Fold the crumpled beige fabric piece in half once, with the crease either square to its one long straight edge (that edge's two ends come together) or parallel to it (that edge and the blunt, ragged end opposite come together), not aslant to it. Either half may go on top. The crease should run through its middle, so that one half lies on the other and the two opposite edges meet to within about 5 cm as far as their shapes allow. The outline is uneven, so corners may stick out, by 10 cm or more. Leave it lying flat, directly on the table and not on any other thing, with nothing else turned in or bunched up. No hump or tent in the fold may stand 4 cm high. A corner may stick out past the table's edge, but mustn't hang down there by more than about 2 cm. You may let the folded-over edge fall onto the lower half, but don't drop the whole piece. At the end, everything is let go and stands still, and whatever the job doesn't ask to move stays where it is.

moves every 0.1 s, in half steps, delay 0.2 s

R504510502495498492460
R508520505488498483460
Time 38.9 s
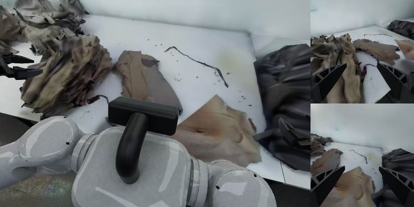C555 R610602308489527596599501512089e567614194 L382598365555556562574501433090e375585254

R513536509479494472460
R513544511475490464472
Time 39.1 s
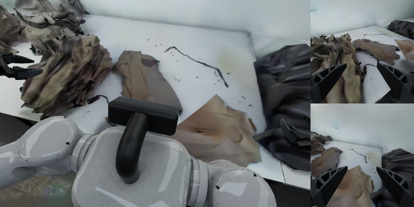C555 R611604308490531594599495512056e568613194 L382598365555556562574501433090e375585254

R513556511470482456484
R513566511466476451495
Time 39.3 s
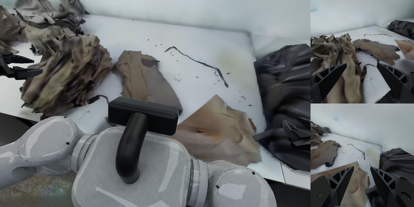C555 R612609309492541591597484516033e571609194 L382598365555556562574501433090e375585254

R511572507464472451500
R504572504464466453500
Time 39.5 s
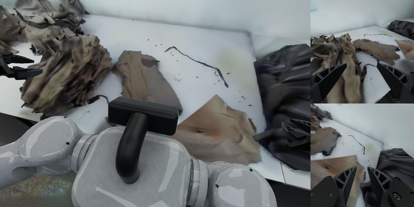C555 R614616310493554584591469527029e575604195 L382598365555556562574501433090e375585254

R498574500464462457500
R496574498464458459500
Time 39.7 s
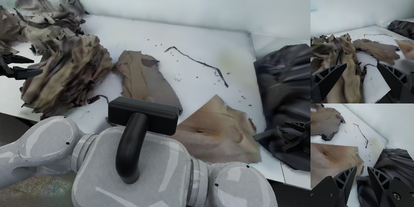C555 R615624310495565576580458542029e579599196 L382598365555556562574501433090e375585254

R491576493465454463500
R489578489463452467500
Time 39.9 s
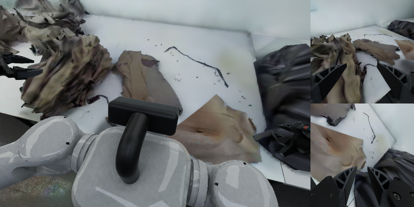C555 R615631309496575566565453559029e583595198 L382598365555556562574501433090e375585254

R486580481464450473500
R484580477464448475500
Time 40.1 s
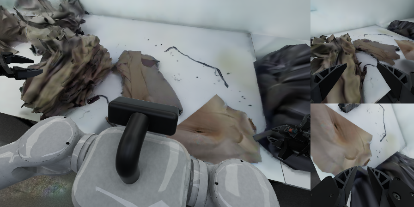C555 R615639308496584554547454575029e587591201 L382598365555556562574501433090e375585254

R487580469464446477500
R483578465464444481500
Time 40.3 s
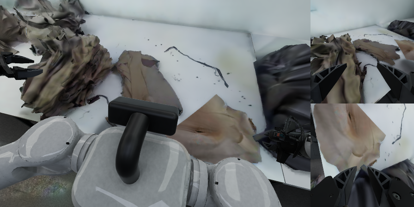C555 R614648305495591542528461588029e590588204 L382598365555556562574501433090e375585254

R482578459465444485500
R482576455465444489500
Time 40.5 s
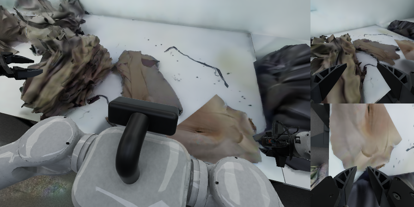C555 R612655302495596528506472596029e594586208 L382598365555556562574501433090e375585254

R484564457469452493500
R487552461475460494500
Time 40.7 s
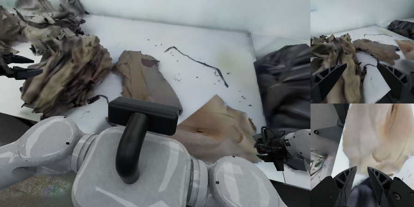C555 R611663297495599515484485598029e597585211 L382598365555556562574501433090e375585254

R491538471482472496500e514484523
R492526479486480499500e512484519
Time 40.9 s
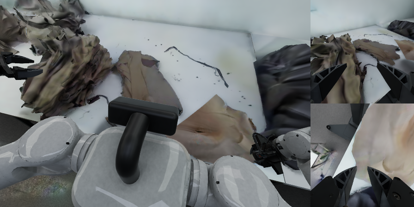C555 R610669293496600505469494595029e599584214 L382598365555556562574501433090e375585254

R495512490494488501500
R500504498
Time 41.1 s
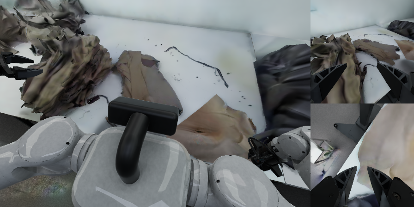C555 R609672290497600499462499593029e600583216 L382598365555556562574501433090e375585254

hold
hold
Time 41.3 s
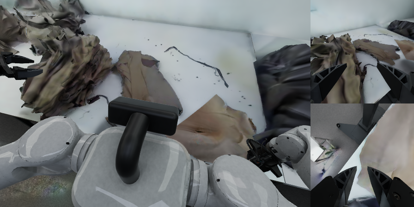C555 R609672290496600499461499592029e600582216 L382598365555556562574501433090e375585254

hold
R500504498
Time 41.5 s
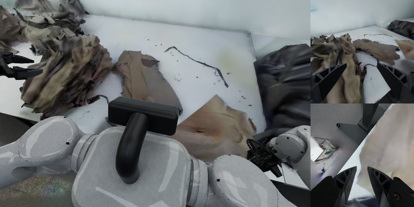C555 R609672290496600499461500592029e600582216 L382598365555556562574501433090e375585254

R500506498
R500506498500502498500
R500506498
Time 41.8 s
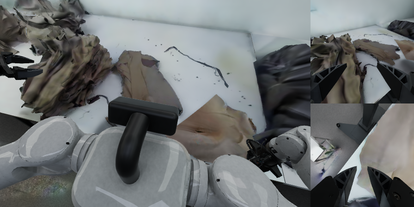C555 R609673290496600499461499592029e600582216 L382598365555556562574501433090e375585254

R498508498
R498508498
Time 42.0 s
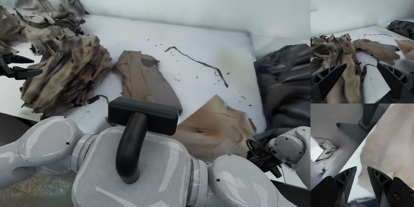C555 R609673290497600499461500592029e600582216 L382598365555556562574501433090e375585254

R498508498498502500500
R498508500
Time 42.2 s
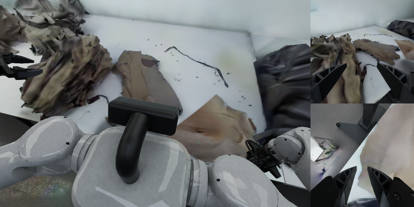C555 R609674290497600499461500592029e600582216 L382598365555556562574501433090e375585254

R498508500
R500508500e503490506
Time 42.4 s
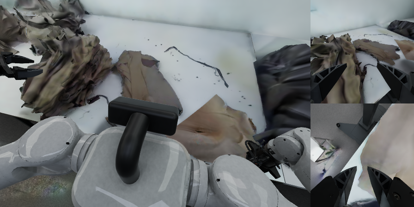C555 R609675290497600498462501593029e600582217 L382598365555556562574501433090e375585254

R500506498e503490506
R500506500
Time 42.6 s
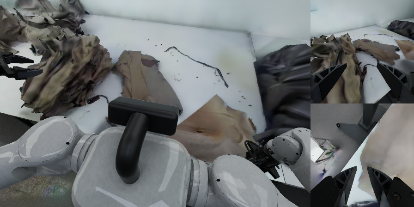C555 R608676289497600498462500593029e601582217 L382598365555556562574501433090e375585254

R500506500500502500500
R498508500
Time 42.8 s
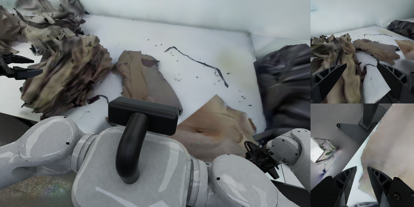C555 R609676289497600498462501593029e601581217 L382598365555556562574501433090e375585254

R498508502
R500508502
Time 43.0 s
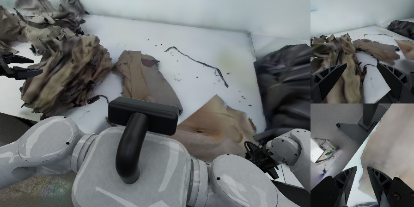C555 R609677289497600498463501593029e601581218 L382598365555556562574501433090e375585254

R500508500
R500500500
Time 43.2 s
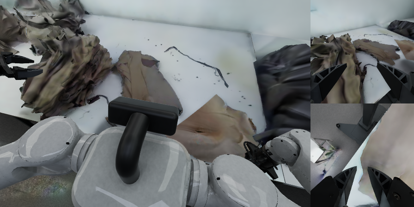C555 R609677289497600498463501593029e601581218 L382598365555556562574501433090e375585254

R500500500
R500498500
